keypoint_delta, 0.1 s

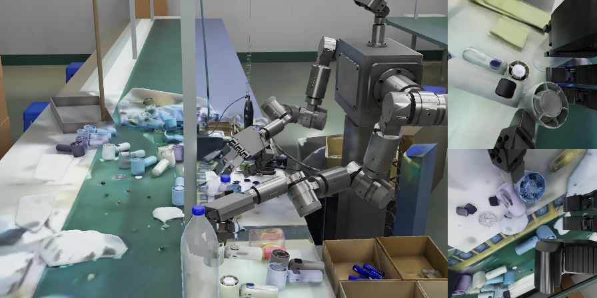R 39 755 1787, -34 92 18, 87 24 44, 74, tips -60 -51 146, -80 -135 144, -56 -154 142, -6 -90 64. L -25 746 1259, 4 100 -4, -56 -1 -83, 41, tips -59 83 128, -66 138 126, -32 136 121, -11 105 33. Camera 865, 0 35 94, 100 0 0

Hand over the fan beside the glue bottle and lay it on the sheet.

R497517501498500502506499506t500500500m500500500r500500500 L492514503524500534478499466t501500500i500500500m500501500r500500500
